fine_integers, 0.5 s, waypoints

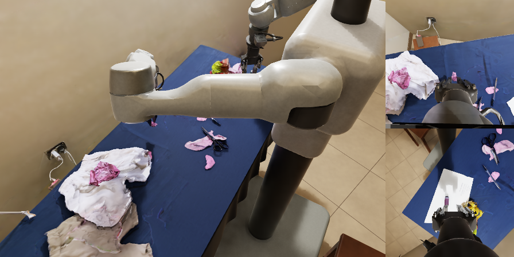R 302 -332 89, 0 -1 -100, 76 64 -1, 37. L 515 110 78, 4 -4 -100, -14 -99 4, 22. Camera -29 694 935, 34 -56 -75, -85 -52 0
30185,-33245,8909,13212,28440,-131,3681,51514,11024,7841,30918,-2214,706,2174

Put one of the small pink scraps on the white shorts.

33300,-19906,8866,7722,30470,-128,2912,54485,26410,7612,30583,-6720,783,1676
